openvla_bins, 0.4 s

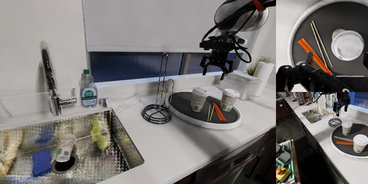R 384 -73 693, -7 92 39, -60 -36 72, 85. Camera 421, 7 -92 -40

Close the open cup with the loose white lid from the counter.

128 128 127 128 128 128 255
